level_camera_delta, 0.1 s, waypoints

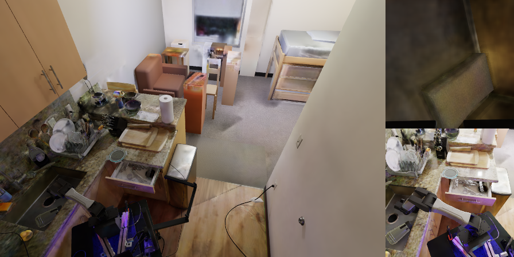R -1030 1593 886, 10 71 70, 38 -68 63, 0. Camera 1499, 0 68 73, 100 0 0

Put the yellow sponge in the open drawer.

R483490520509499508500
